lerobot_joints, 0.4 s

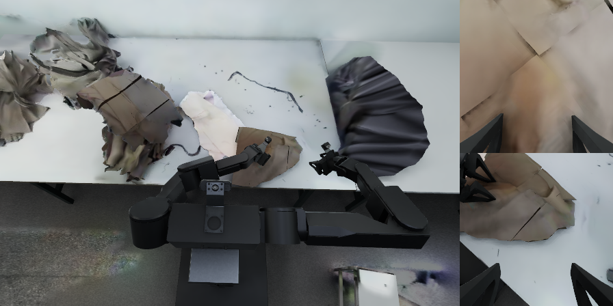R joints -14 94 39 -96 -75 30 15, 365 -442 200, 57 43 -70, 61 -79 1, 69. L joints 48 9 -74 68 43 26 -56, 463 -211 59, 41 -41 -81, -70 -72 1, 62. Camera -175 -47 1194, 50 1 -87, 2 -100 0
{"right_j1.pos": -14.3, "right_j2.pos": 94.0, "right_j3.pos": 38.8, "right_j4.pos": -96.2, "right_j5.pos": -75.4, "right_j6.pos": 30.0, "right_j7.pos": 14.8, "right_grip.pos": 69, "left_j1.pos": 47.7, "left_j2.pos": 8.6, "left_j3.pos": -74.3, "left_j4.pos": 68.4, "left_j5.pos": 42.8, "left_j6.pos": 26.3, "left_j7.pos": -56.3, "left_grip.pos": 62}

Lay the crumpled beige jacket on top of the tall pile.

{"right_j1.pos": -14.3, "right_j2.pos": 94.0, "right_j3.pos": 38.8, "right_j4.pos": -96.2, "right_j5.pos": -75.4, "right_j6.pos": 30.0, "right_j7.pos": 14.8, "right_grip.pos": 70, "left_j1.pos": 47.7, "left_j2.pos": 8.6, "left_j3.pos": -74.8, "left_j4.pos": 67.8, "left_j5.pos": 42.9, "left_j6.pos": 26.1, "left_j7.pos": -56.6, "left_grip.pos": 8}
